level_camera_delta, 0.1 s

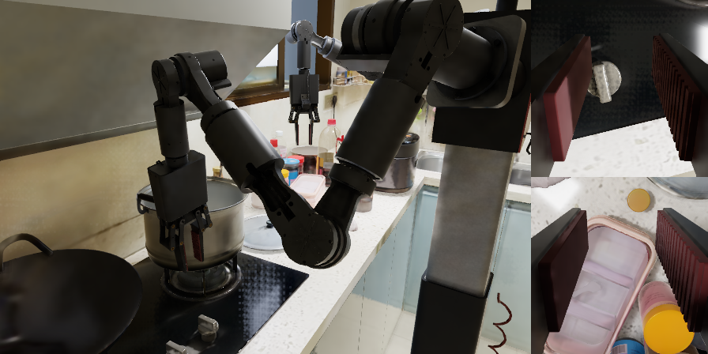R 130 291 1269, 2 99 -13, -100 1 -7, 36. L -148 390 663, 0 98 21, 66 -16 73, 32. Camera 529, 0 31 95, 100 0 0

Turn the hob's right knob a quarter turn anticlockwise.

R500500500500500500502 L517560480481486498502
